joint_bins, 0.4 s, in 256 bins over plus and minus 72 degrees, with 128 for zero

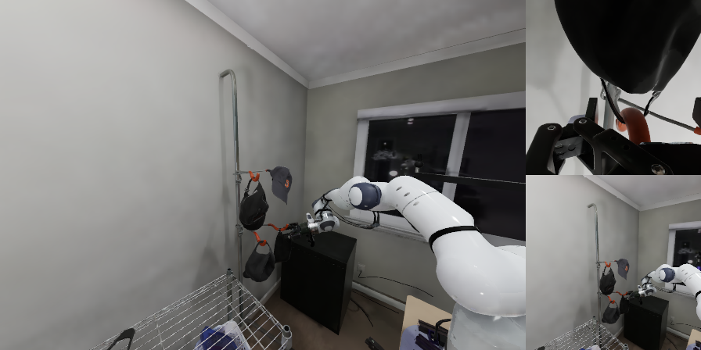R joints -36 62 4 -77 90 116 -141, 758 -245 80, 75 60 -28, -64 76 -9, 88. Camera 139 564 633, 70 -70 -16, -71 -71 0

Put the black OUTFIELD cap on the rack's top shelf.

129 130 128 131 128 129 129 255
